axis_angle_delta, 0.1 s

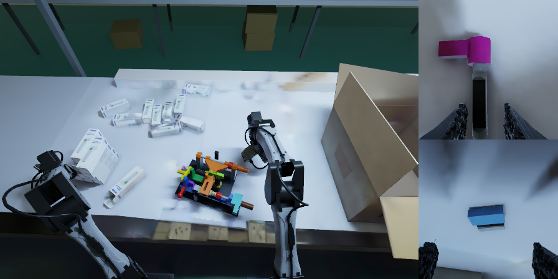R 518 -238 66, 19 -39 -90, 89 45 0, 76. L 372 667 23, 28 55 -78, 90 -44 2, 32. Camera -53 -8 872, 62 3 -78, 4 -100 -1

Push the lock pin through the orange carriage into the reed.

right position: 0.0 0.0 0.0; rotation: -0.25 0.94 -0.25 0.1; gripper: 7.6
left position: 0.0 0.8 -0.7; rotation: 0.66 -0.19 0.73 1.2; gripper: 3.1
